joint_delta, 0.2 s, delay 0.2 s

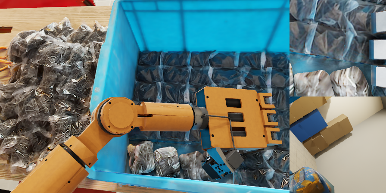R joints 99 -83 -140 -58 -113 128 151, 326 -426 123, 93 2 -37, 0 100 4, 114, tips -129 -30 147, -226 -162 111, -204 -195 108, -176 -221 95. L joints -147 -112 -65 20 -70 -47 -100, 505 -104 80, -22 54 -81, 83 -34 -45, 62, tips -133 57 131, -156 127 129, -131 154 128, -103 176 116. Camera 389 -72 758, 32 22 -92, 17 -97 -17

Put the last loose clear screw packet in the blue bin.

R500497499504500502501500i500500500m500500500r501500501 L496504512521505492470499r501499500
